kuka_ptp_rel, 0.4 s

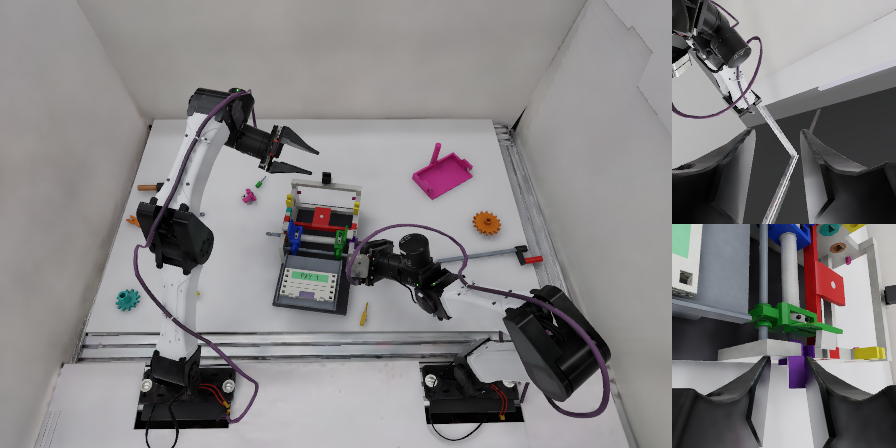R joints 33 75 22 30 -25 -57, 277 -69 103, 47 81 -35, 71 -11 69, 26. L joints -15 131 144 -95 68 -66, 362 33 322, -19 -91 -37, 78 -37 50, 39. Camera -170 -14 946, 53 -1 -85, -1 -100 0

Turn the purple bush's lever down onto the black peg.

R: PTP_REL {A1 1.38, A2 0.52, A3 -2.07, A4 2.56, A5 1.32, A6 0.17}
R: GRIP(26.6)
